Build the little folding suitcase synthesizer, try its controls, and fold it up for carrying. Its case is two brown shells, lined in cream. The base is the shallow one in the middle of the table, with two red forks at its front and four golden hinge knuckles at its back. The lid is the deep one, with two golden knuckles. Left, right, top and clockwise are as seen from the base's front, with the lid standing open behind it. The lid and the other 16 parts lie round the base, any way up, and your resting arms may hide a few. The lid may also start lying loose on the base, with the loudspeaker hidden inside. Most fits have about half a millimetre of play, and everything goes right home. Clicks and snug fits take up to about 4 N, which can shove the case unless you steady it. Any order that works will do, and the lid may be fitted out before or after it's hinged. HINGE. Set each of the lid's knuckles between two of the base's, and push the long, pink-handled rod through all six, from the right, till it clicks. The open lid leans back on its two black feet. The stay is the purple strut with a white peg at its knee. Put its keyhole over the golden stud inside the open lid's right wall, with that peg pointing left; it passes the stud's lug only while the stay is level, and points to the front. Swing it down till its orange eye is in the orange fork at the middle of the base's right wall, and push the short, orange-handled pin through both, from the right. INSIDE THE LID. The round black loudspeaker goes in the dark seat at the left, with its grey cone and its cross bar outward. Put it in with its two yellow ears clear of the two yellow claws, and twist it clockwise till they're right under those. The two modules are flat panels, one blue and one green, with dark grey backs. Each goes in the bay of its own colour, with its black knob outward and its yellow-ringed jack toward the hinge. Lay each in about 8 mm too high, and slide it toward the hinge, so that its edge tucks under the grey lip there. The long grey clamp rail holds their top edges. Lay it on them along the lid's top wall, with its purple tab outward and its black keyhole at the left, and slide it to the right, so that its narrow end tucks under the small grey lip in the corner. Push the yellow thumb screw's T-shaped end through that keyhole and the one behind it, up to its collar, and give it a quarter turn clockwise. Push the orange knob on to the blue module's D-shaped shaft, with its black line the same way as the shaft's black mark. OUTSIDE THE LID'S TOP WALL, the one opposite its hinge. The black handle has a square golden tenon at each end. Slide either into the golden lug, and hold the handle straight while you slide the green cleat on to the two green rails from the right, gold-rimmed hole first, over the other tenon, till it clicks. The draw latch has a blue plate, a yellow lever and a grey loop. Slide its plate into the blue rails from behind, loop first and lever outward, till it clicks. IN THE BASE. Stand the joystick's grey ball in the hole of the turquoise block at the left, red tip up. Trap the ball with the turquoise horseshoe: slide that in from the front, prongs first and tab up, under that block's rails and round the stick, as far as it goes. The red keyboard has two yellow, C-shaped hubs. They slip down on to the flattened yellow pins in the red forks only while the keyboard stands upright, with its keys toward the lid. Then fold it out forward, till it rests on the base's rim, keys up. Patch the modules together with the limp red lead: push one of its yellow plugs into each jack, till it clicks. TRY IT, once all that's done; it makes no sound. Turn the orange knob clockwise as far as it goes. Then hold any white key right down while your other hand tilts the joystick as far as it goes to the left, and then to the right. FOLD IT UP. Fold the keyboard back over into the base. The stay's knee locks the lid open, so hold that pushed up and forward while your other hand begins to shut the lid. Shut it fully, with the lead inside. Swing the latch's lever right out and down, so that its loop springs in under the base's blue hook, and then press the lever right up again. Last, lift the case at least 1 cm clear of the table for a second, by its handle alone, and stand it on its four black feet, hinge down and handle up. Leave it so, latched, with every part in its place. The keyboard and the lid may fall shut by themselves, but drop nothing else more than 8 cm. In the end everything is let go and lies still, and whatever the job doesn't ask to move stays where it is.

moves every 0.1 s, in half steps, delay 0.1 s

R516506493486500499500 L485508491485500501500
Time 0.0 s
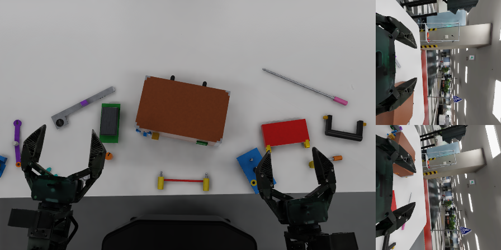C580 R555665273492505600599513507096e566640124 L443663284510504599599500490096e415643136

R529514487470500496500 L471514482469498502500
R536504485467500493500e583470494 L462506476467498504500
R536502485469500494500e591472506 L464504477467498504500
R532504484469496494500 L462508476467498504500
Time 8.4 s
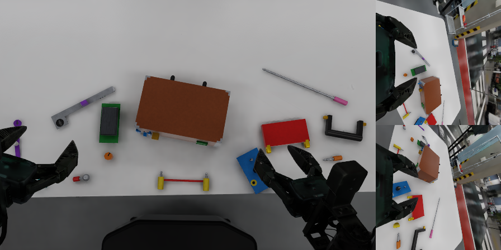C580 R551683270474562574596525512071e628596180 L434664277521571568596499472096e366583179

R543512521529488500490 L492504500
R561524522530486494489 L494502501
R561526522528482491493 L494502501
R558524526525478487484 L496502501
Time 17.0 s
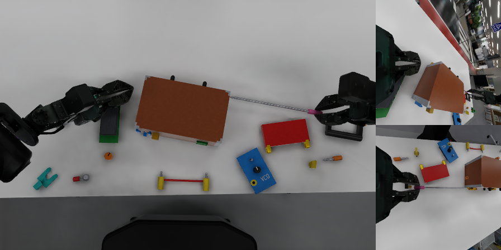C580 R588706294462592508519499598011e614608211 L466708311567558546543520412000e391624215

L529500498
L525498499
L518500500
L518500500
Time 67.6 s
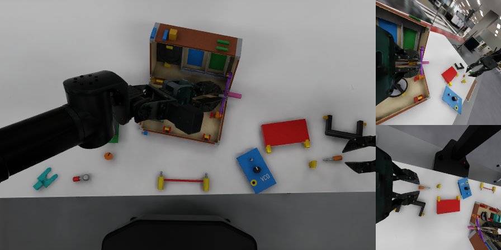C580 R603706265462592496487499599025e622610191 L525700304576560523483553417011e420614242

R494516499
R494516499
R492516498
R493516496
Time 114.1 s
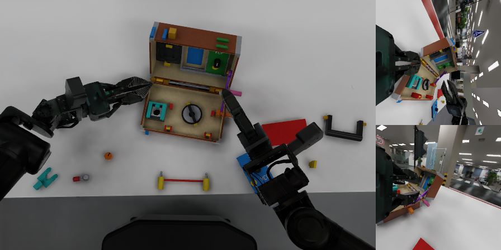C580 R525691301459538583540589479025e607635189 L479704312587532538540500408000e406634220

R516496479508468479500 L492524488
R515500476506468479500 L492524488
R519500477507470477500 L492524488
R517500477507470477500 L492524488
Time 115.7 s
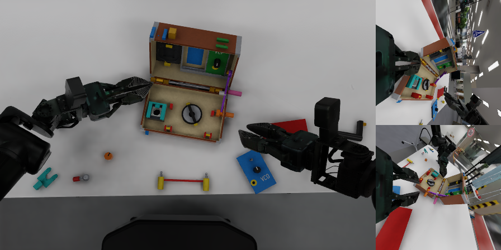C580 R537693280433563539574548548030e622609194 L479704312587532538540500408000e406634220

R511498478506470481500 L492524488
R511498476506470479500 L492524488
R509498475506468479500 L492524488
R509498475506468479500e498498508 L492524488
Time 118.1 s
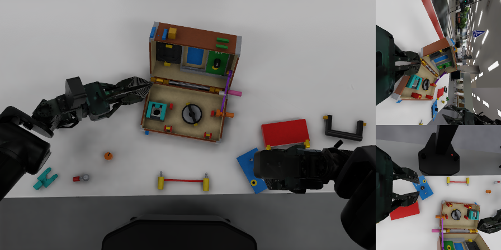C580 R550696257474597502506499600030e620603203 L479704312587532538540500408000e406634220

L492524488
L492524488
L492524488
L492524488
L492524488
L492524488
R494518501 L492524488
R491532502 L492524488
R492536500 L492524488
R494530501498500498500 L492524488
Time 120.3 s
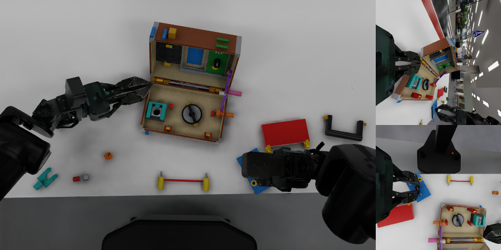C580 R547706257474597502505499600017e617608206 L479704312587532538540500408000e406634220

L492524488
L492524488
L492524488
L492524488
L492524488
L492524488
L492524488
L492524488
R500472500 L492524488
R500440500 L492524488
R486410520510502502490 L492524488
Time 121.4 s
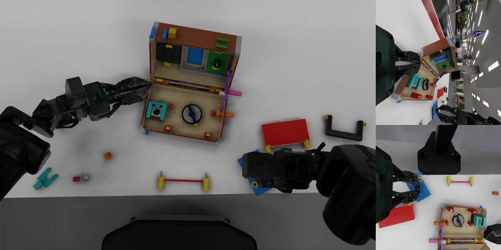C580 R547702256475597501505501600017e618606206 L479704312587532538540500408000e406634220

R477400534518506503490 L492524488
R462416546527510505490 L492524488
R458436557533514507490 L492524488
R451456553533512507490 L492524488
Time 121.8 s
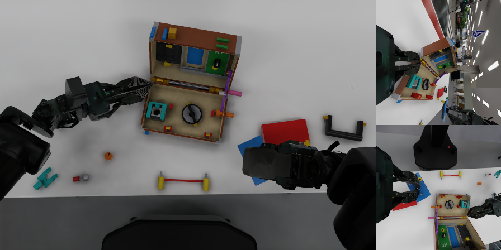C580 R542686265474594520514483598017e618605207 L479704312587532538540500408000e406634220

R451466553533512507490 L492524488
R450474549531514508490 L492524488
R450480549531514508490 L492524488
R450486549531514506490 L492524488
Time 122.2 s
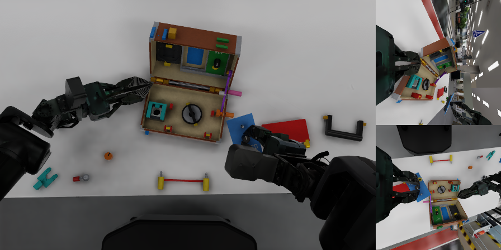C580 R534680276474587543524463590017e614611209 L479704312587532538540500408000e406634220

R450490547529514506490 L492524488
R450490549529514508490 L492524488
R451492550531514508490 L492524488
R454496548529514506490 L492524488
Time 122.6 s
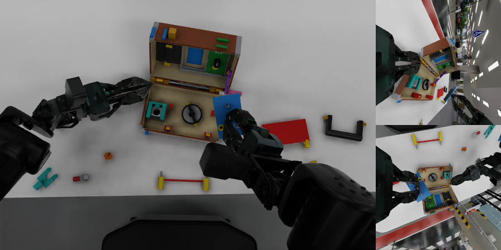C580 R524677289477570567536442573017e603626211 L479704312587532538540500408000e406634220

R454500546529514506490 L492524488
R454502548529516506490 L492524488
R454508546527514507490 L492524488
R452514548529514508490 L492524488
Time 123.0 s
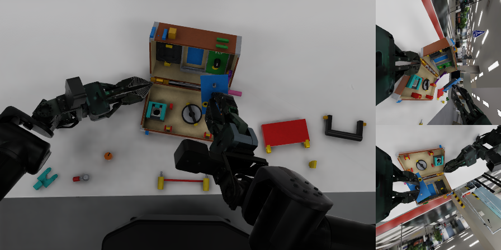C580 R517675299483554582545430556017e593636210 L479704312587532538540500408000e406634220

R458522549529516506490 L492524488
R457538544526514505490 L492524488
R465544544524512503490 L492524488
R478538530516508501490 L492524488
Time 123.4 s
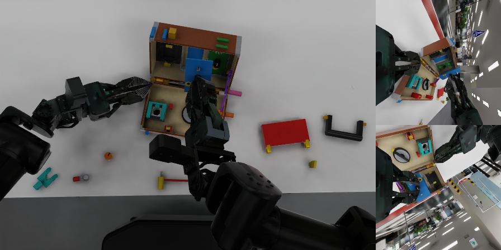C580 R507680311491531595553421531017e580644209 L479704312587532538540500408000e406634220

R490530529508504502490 L492524488
R497520534506504501490 L492524488
R501514535 L492524488
R497508524 L492524488
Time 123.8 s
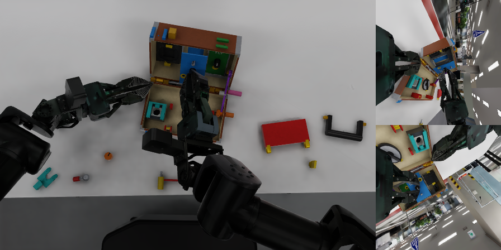C580 R506685316493527596554420526017e575646209 L479704312587532538540500408000e406634220

R500504520 L492524488
R500504518 L492524488
R502502519 L492524488
R500502518 L492524488
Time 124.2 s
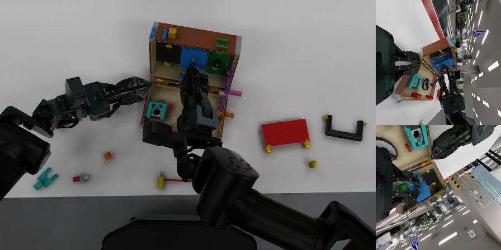C580 R506687319494527596554420526017e573646211 L479704312587532538540500408000e406634220

R501502516 L492524488
R501502516 L492524488
R501502515 L492524488
R498498510 L492524488
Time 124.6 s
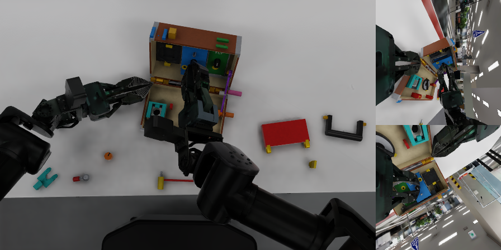C580 R507688322494527596554420526017e573645212 L479704312587532538540500408000e406634220

R497496504 L492524488
R498496502 L492524488
R498496502 L492524488
R498496502 L492524488
R498496502 L492524488
R498496502 L492524488
L492524488
L492524488
L492524488
R501502506502498500490 L492524488
R504504513504498501490 L492524488
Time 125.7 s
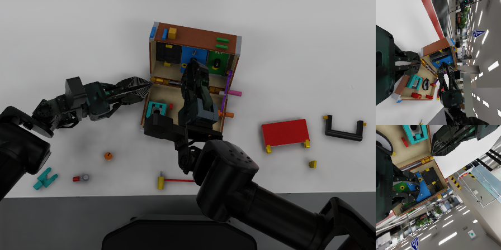C580 R506688323493527596555420526017e572645212 L479704312587532538540500408000e406634220

R510508512 L492524488
R512510511500498500490 L492524488
R510508512502496500490 L492524488
R509508514 L492524488
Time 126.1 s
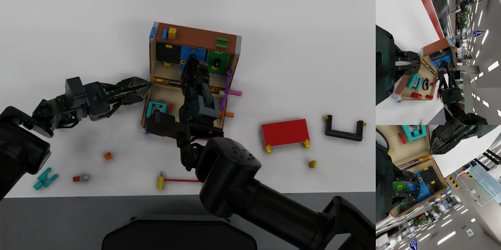C580 R506688325491525596555421526017e573645213 L479704312587532538540500408000e406634220

R509506508 L492524488
R505504503 L492524488
R502504500 L492524488
R502502500 L492524488
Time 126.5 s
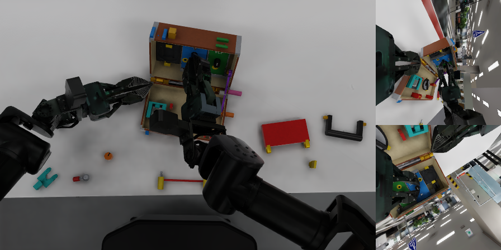C580 R507689327490524597555420526017e573644213 L479704312587532538540500408000e406634220

R502502500 L492524488
L492524488
L492524488
L492524488
L492524488
L492524488
R504504499 L492524488
R509508498 L492524488
R507512495 L492524488
R507516495 L492524488
R503516495 L492524488
R499516496 L492524488
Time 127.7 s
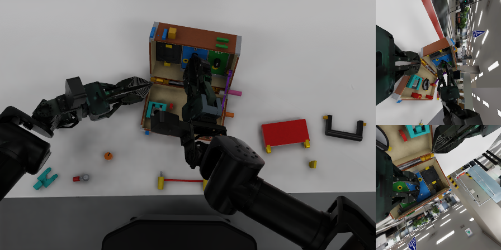C580 R508690327490523597555420525017e573645213 L479704312587532538540500408000e406634220

R501516496 L492524488
R501514496498498500490 L492524488
R503514495500498500490 L492524488
R507514493 L492524488
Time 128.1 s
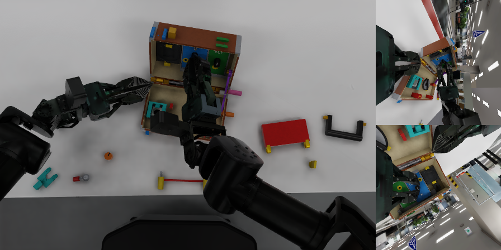C580 R508690327490522597555420524017e573645213 L480704312587532538540500408000e406634220

R507512495 L492524488
R507512495498500498490 L492524488
R503512496 L492524488
R500512498500502498490 L492524488
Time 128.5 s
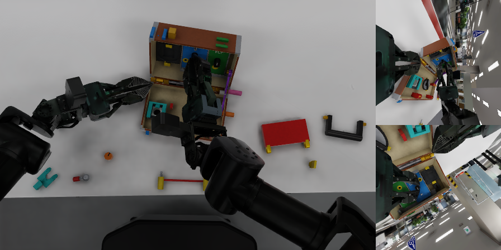C580 R508690327489521597555420523017e573645213 L480704312587532538540500408000e406634220

R502512498 L492524488
R502510498 L492524488
R505510497500500498490 L492524488
R509510498 L492524488
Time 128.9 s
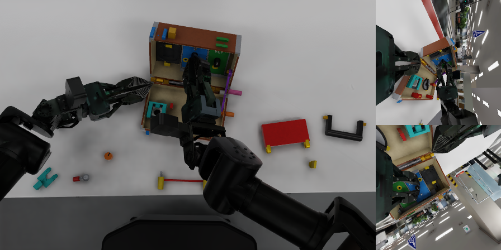C580 R507690327490519598554419522017e573645213 L480704312587532538540500408000e406634220

R507510497498498500490 L492524488
R505510497496496501490 L492524488
R505510495494496501490 L492524488
R505510495494498501490 L492524488
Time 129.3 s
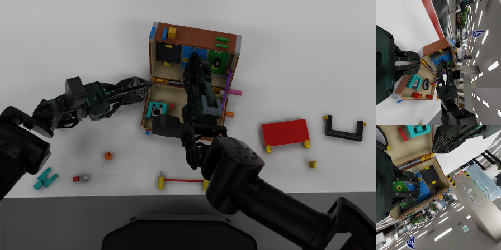C580 R507690327488520597555419523017e573645213 L480704312587532538540500408000e406634220

R503512495494504499490 L492524488
R503512495495508497490 L492524488
R503512495495508495490 L492524488
R503512495496506497490 L492524488
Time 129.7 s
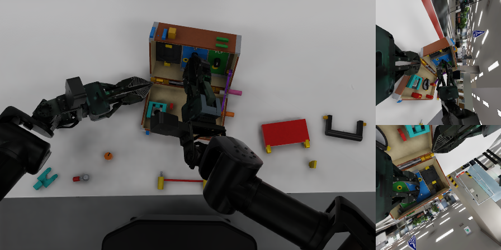C580 R507690327492522597554419523017e573645213 L480704312587532538540500408000e406634220

R505512495498500500490 L492524488
R505512497498494502490 L492524488
R505512497 L492524488
R505510495 L492524488
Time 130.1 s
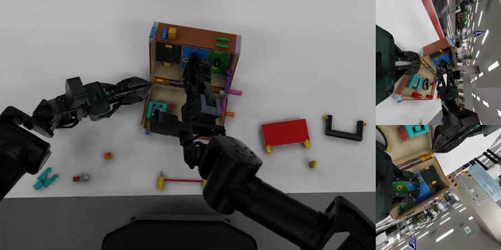C580 R508690327490522597555420524017e573645213 L480704312587532538540500408000e406634220

R503510495 L492524488
R503510495 L492524488
R505510497 L492524488
R505508497 L492524488
R500500500500500500490 L492524488
L492524488
L492524488
L492524488
L492524488
L492524488
L492524488
L492524488
L492524488
L492524488
L492524488
L492524488
L492524488
L492524488
R502498500496500499490 L492524488
R502494498492500498490 L492524488
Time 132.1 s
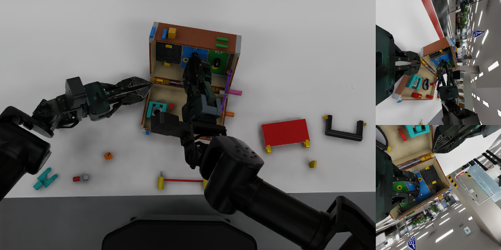C580 R508690327490523597554420524017e573645213 L480704312587532538540500408000e406634220

R502494498 L492524488
R502494500 L492524488
R502494502 L492524488
R502494502 L492524488
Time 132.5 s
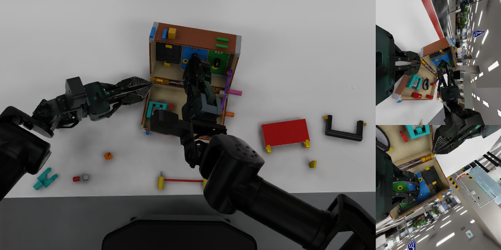C580 R507690327490526596554420527017e574644214 L480704312587532538540500408000e406634220

R502494502 L492524488
R502494502 L492524488
R502494502 L492524488
R502494502 L492524488
R506498501 L492524488
R508502500 L492524488
R507506497 L492524488
R507510495500500500490 L492524488
R502510498 L492524488
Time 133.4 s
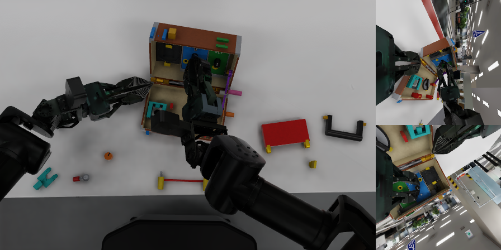C580 R508690326489525596554420527017e574644213 L480704312587532538540500408000e406634220

R500510500 L492524488
R500508500 L492524488
R500506500502500498490 L492524488
R504504499 L492524488
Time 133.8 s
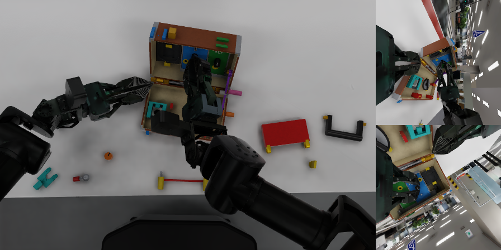C580 R507690326489524596554420526017e574644213 L480704312587532538540500408000e406634220

R508504500 L492524488
R508502502 L492524488
R508500502502502498490 L492524488
R504500503 L492524488
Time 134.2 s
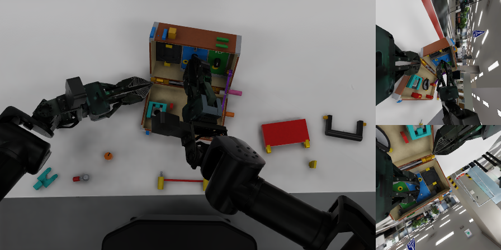C580 R507691326489524596554420526017e574644213 L480704312587532538540500408000e406634220

R502504502504500499490 L492524488
R502504502 L492524488
R502504502 L492524488
R506500501502502498490 L492524488
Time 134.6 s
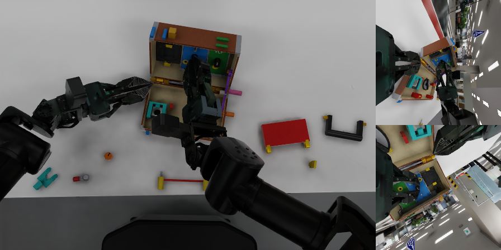C580 R507691326489522597554419525017e573645213 L480704312587532538540500408000e406634220

R510500502 L492524488
R507500504 L492524488
R507500504504500499490 L492524488
R505500503 L492524488
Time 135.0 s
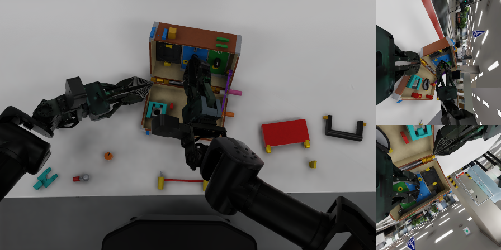C580 R507691326489521597554419523017e573645213 L480704312587532538540500408000e406634220

R501502504 L492524488
R503500505500500500490 L492524488
R505500503498498502490 L492524488
R506500501496496501490 L492524488
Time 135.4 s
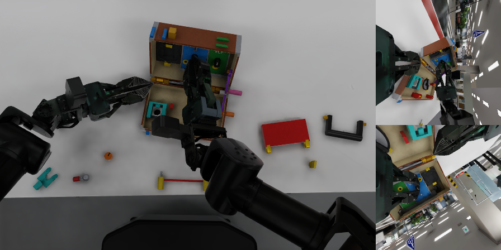C580 R507691326488521597554419524017e574645213 L480704312587532538540500408000e406634220

R504500501494498501490 L492524488
R504500499496504499490 L492524488
R504500499498510498490 L492524488
R504502499498508498490 L492524488
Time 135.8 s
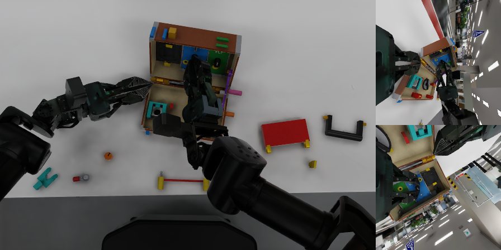C580 R508691326490524597554420525017e574644213 L480704312587532538540500408000e406634220

R502502500498504498490 L492524488
R502502500500500500490 L492524488
R504502503502496502490 L492524488
L492524488
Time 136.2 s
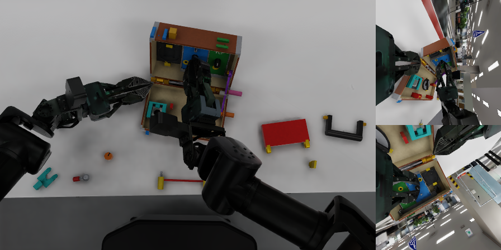C580 R508691326491524597554420525017e573645213 L480704312587532538540500408000e406634220

L492524488
L492524488
R504500501 L492524488
L492524488
R504500503 L492524488
R500500500 L492524488
L492524488
L490524488
L492524488
L492524488
L492524488
L492524488
L492524488
L490524488
L492524488
L492524488
L492524488
R500500500500500500514 L492524488
R500500500500500500510 L490524488
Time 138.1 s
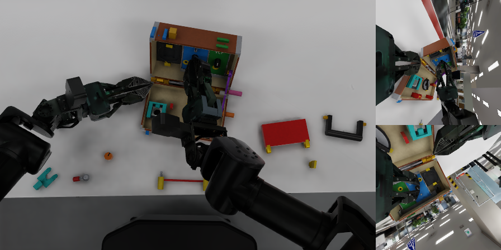C580 R508691326489523597554420525017e574645213 L480704312587532538540500408000e406634220

R500500500500500500508 L492524488
R496496501 L492524488
R496496501 L492524488
R496496501 L492524488
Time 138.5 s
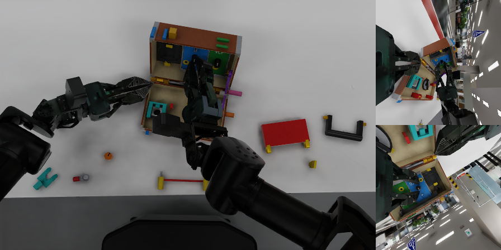C580 R508692326490524597554420525026e574645212 L480704312587532538540500408000e405634220

R498496502 L492524488
R502490472 L489494492498500502500
R505484444 L489464496
R503490454 L490464500
R518486461494502509500 L495456497504506503500
R537478456489506516500 L489456486505510507500
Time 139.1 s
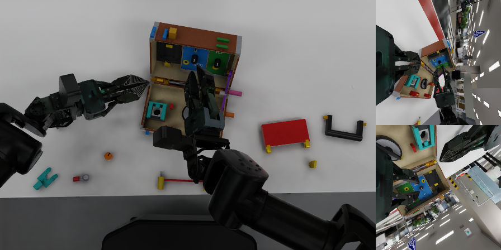C580 R509689318489524596555421526026e579645209 L478698311587533537539500408000e399630219

R543476458489508514500 L482454488504508509500
R544474462489508516500 L498474489506512513514
R551472461484508519500 L513494486507520516507
R551472469487508516500 L514498491507518514505
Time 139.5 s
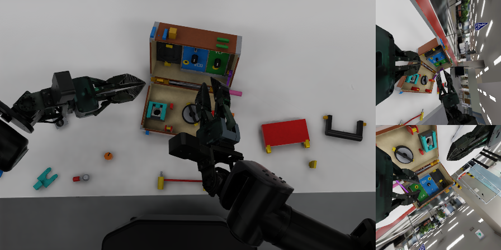C580 R520685308491535593566432531026e589644201 L477692308587540529529508405006e394623220

R549470471489508516500e533498456 L513502494507516516500
R552474463486510520500e532498449 L514504491507518518500
R549476467486510518500 L518498491505516515500
R551474469489510516500 L516500491505516515500
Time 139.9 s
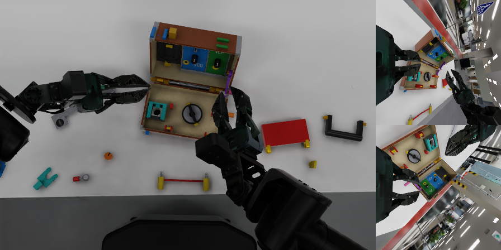C580 R528682302492542590575443533026e595643193 L479692307585547522518514403005e395621223

R556472466486510518500 L516500489507520516500
R551474469489508516500 L516500491507518514500
R552472472489510516500 L516500493507516516508
R556474464484510517500 L516502489507520518508
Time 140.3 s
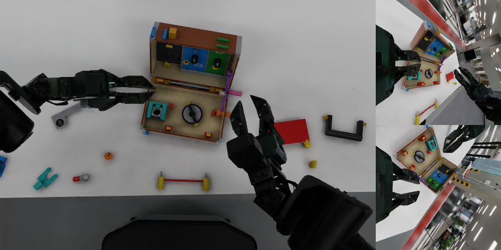C580 R538677294491552585585459534026e602640184 L483693305581557514502521402006e396618226

R554472472489510514500 L518498491506518513506e512496513
R556472472489510514500 L516500493505516515500e512496513
R556474464484510517500 L516502491507518518500
R556472472489510514500 L520498492507518514500
